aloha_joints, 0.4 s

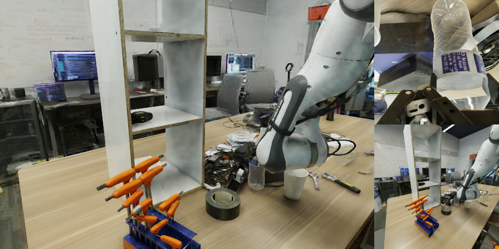R joints -15 26 -6 -139 6 209 3, 587 -257 164, 61 -32 -73, 47 88 1, 63. Camera 90 445 543, 78 -56 -29, -59 -81 0
[-0.267, 0.456, -0.108, -2.424, 0.097, 3.644, 0.045, 0.72]

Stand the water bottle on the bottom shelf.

[-0.261, 0.463, -0.117, -2.418, 0.104, 3.646, 0.038, 0.27]
